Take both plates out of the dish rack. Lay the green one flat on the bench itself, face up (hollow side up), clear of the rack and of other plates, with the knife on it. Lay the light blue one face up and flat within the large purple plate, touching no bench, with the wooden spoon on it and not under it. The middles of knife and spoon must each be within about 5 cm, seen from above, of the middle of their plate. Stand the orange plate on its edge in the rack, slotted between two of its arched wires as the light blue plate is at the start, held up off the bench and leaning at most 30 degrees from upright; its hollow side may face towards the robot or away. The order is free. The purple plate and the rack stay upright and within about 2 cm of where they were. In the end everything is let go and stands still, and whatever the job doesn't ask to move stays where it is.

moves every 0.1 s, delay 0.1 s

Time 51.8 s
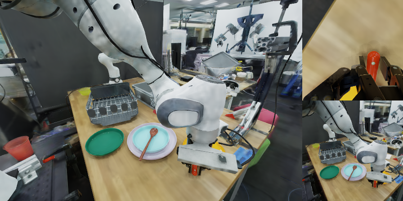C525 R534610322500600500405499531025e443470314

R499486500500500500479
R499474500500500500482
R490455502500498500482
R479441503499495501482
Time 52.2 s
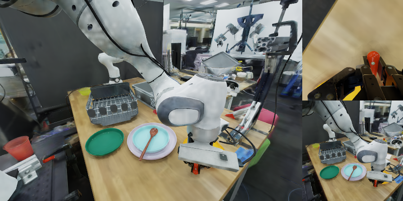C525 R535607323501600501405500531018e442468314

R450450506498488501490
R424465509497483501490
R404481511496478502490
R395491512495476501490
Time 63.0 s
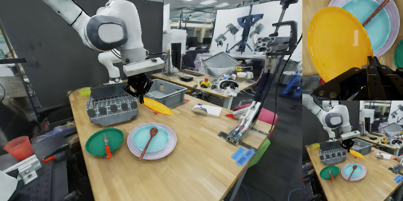C525 R483558372506600506409508459003e395434310

R426459526492503514497
R428462528492503515497
R429465529491503515497
R430468530491504516497
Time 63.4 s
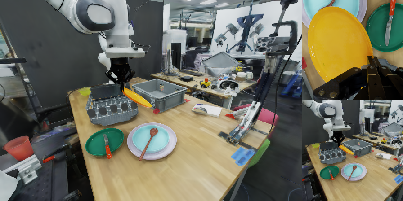C525 R461547383491600499409491460003e386432309

R430471531490504516497
R430472532490504517497
R431474533490503518497
R432476535490503518497
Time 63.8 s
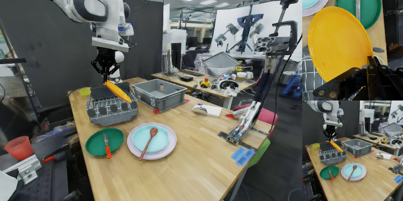C525 R438539394474596492411473463003e385433311

R434477536490503518497
R436483540490503517497
R438489544490503517497
R447504549491503513497
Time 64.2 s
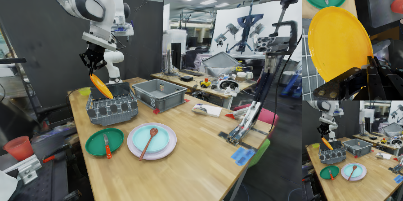C525 R416533407458590486417456466003e389435317

R456517553492502510497
R469527551494502507497
R479531549495502504497
R490529541497502502497
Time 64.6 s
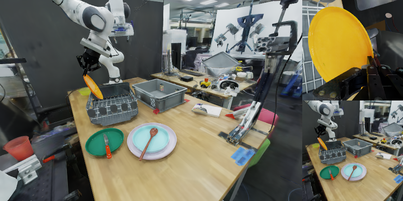C525 R400539424447583483422445469003e399441329

R497525533497501500497
R503514520497501498497
R507505510497501497497
R509498503498500496497
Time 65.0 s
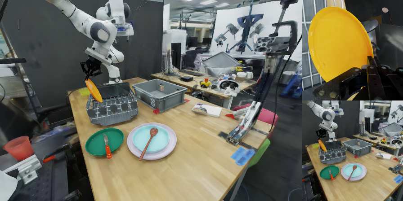C525 R397547433444581482424441471003e405447336

R509496499498500495497
R508495497498500495497
R507496495498500495497
R505496495498500496497
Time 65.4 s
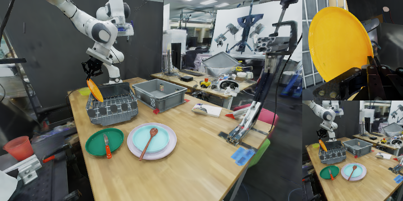C525 R398546434446582482423443471003e405448337

R504497495
R503497495
R502497495
R501497495
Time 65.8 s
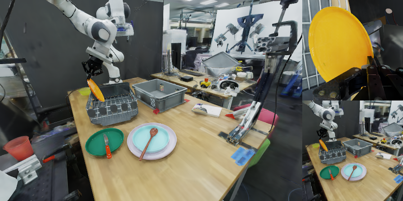C525 R399546433448583481422445472003e405448337

R500498496
R499500498
R499501498
R498502499
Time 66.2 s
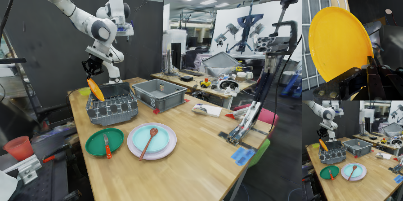C525 R399545433448583481422444472003e405447337

R499502498
R499502499
hold
hold
hold
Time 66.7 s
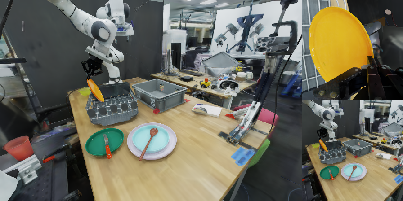C525 R399546432448583481422444472003e405447337

hold
R502507502499500502497
R503514504498499504497
R504521505498499504497
R505526506498499504497
R507528508499499503497
R508527510
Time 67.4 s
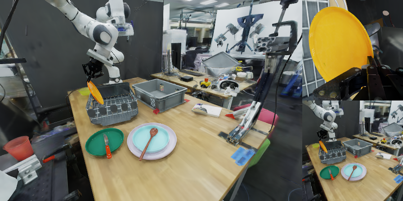C525 R399551431445581479423441474003e407449338

R509527511
R508526511
R507525511
R506524511502498501497
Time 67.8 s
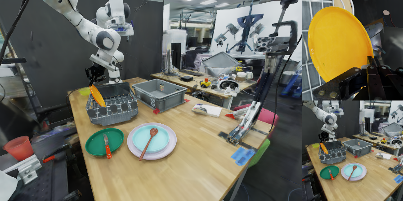C525 R401556431445581479423441475003e409452340

R505518510502498501497
R504513510501497501497
R503509509501497501497
R502507509501497501497
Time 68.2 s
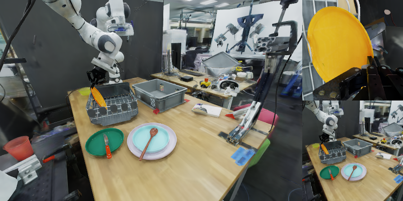C525 R402560432445581479423441476003e411453341

R502507509501497501497
R502506508501497501497
R502506507
R501504505
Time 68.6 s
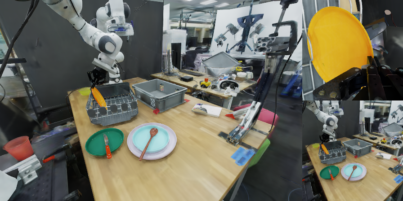C525 R402561433445581479424441474003e411455342

R501502502
hold
hold
hold
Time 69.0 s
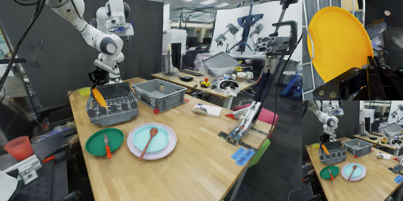C525 R402562434445580478424440473003e412456344

hold
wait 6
R500499499500500500540
R500499499500500500540
R500498499500500500540
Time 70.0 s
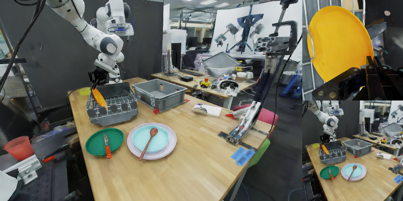C525 R402562434445580478424440473010e412456344

R500498499500500500540
R505491501500500500540
R510485503500500499540
R517472504501500499540
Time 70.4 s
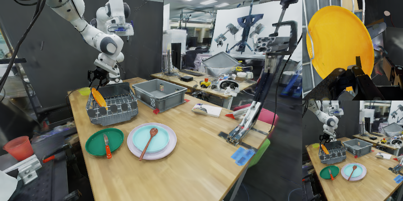C525 R403560434444580478424440473049e412456343

R523462504500501499538
R521455496500501500530
R517453488500501500521
R511459483500501500512
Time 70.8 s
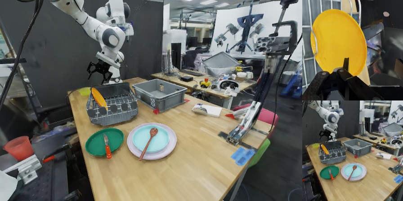C525 R408551434445581478424441472079e411454342

R505464481
R499477487
R496488492
R494497495501502503500
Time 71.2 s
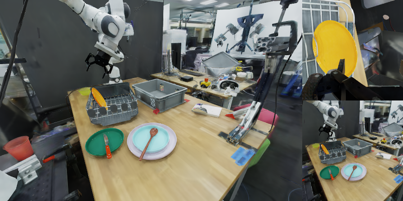C525 R411540430447582477423443472087e409450338

R493501497501502503500
R494501497501502503500
R495500498502502503500
R496499499502502502500
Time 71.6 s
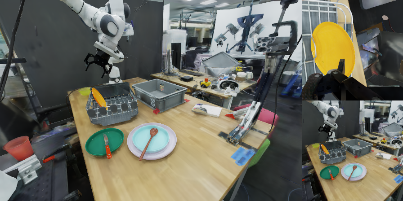C525 R410540429446581477423442473087e409450337

R498499500
R499499501
R499500502
R499500502
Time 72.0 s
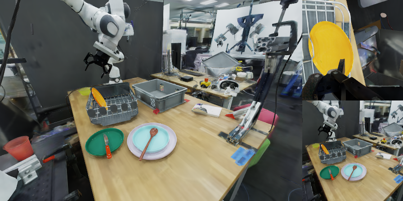C525 R410540429445581479424441473087e408449336

hold
hold
hold
hold
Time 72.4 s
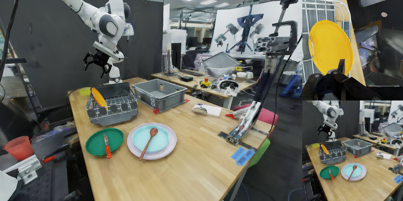C525 R409540429445581479424441473087e408448336

hold
hold
hold
hold
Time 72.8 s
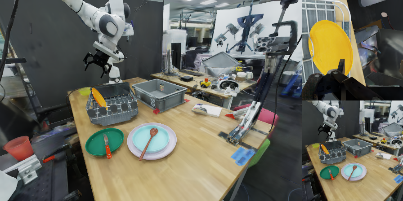C525 R409540429445581479424441473087e408448336

hold
hold
hold
hold
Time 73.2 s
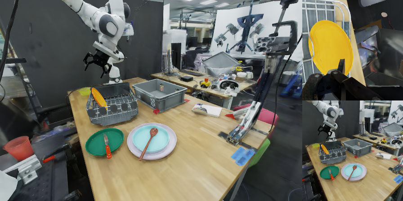C525 R409540429445581479424441473087e408448336

hold
hold
hold
hold
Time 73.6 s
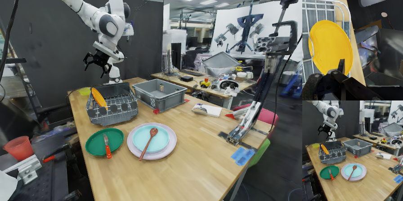C525 R409540429445581479424441473087e408448336

done
